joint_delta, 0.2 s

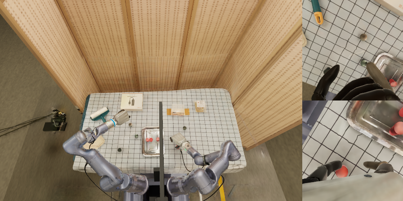R joints 37 -77 3 -112 -53 51 -47, 307 -134 65, -19 29 -94, 84 54 0, 41, tips -3 93 121, -16 127 141, -25 79 102, -36 78 79, -53 79 71. L joints -71 -39 22 -100 95 56 28, 441 263 260, 8 4 -100, 47 -88 0, 42, tips 36 90 119, 61 124 135, 54 76 86, 61 79 67, 72 81 52. Camera -83 13 1416, 50 3 -86, 3 -100 -2

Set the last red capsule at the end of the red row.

R475512490519451486532507t500500499i500499500 L500500500500500500500506t500501499i500500500
